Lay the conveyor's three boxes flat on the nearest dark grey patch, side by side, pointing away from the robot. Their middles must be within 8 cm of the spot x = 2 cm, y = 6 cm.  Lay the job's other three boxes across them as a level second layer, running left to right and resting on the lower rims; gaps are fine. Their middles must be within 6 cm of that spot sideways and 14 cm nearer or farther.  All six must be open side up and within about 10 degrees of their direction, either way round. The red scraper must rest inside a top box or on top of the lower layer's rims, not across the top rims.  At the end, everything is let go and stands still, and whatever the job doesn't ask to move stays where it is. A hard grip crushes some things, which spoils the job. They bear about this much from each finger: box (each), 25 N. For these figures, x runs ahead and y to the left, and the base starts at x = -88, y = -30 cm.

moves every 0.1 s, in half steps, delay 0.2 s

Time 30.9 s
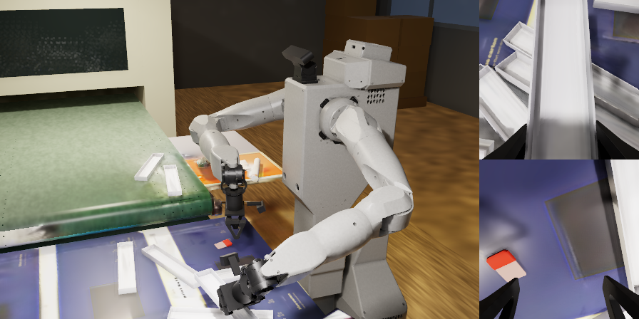C520 R493709642503600500497500400072e465654748 L492702531468574559587499548054e598653560 E500533

R462482566501524498500e485468573
R462482566501522498500e486464575
R455474563500522500500
R456470559498524499500
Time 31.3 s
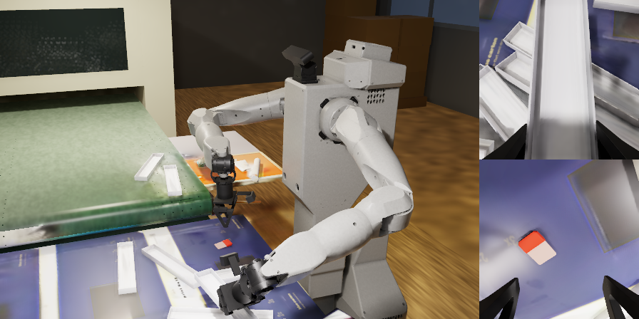C520 R487706655506600501481502402072e463650761 L492702531468574559587499548054e598653560 E500533

R459476563499524497500
R460482567499524497500e498472577
R462484566499524497500e502468574
R457478564500524500500
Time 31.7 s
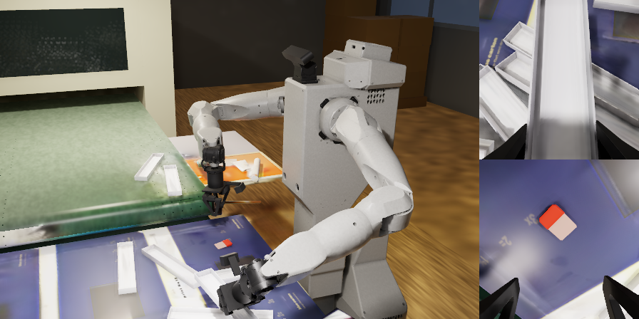C520 R479701666507600498466501406072e462646775 L492702531468574559587499548054e598653560 E500533

R457474564498524499500
R461478563499522497500
R462484566499524497500
R460484565499524497500
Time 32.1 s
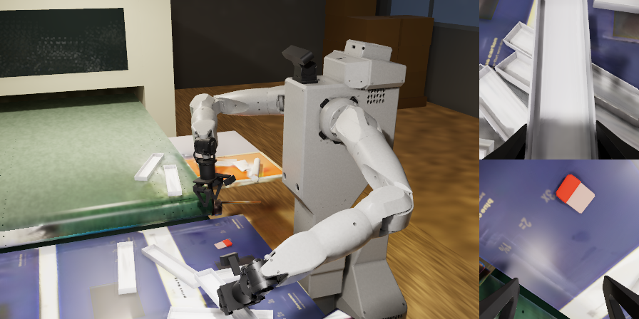C520 R471697678508600497452501413072e464642789 L492702531468574559587499548054e598653560 E500533

R463484564499524497500e518476569
R460484565498524499500e519474567
R458480566500524500500
R460480565498524499500
